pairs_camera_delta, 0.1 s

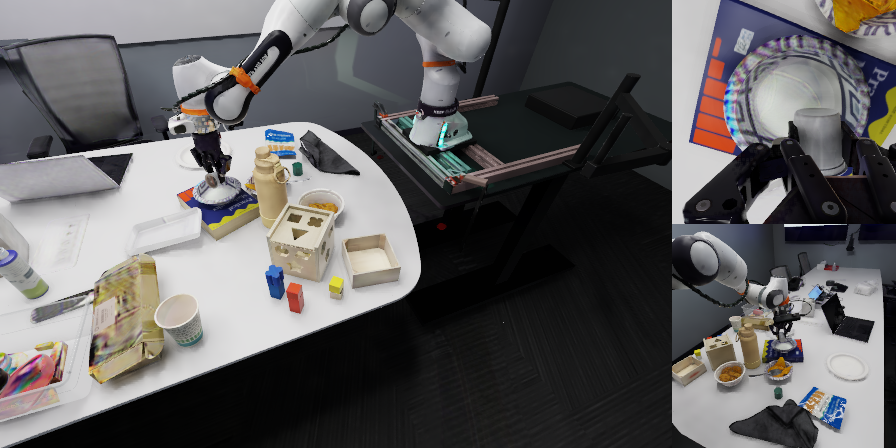R -375 -146 1036, -2 74 67, 90 30 -30, 37. Camera 732, 0 -73 -68

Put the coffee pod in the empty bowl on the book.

position x=-8 y=+6 z=+16 rotation rx=+0.4 ry=-0.4 rz=-0.3 grip=-37
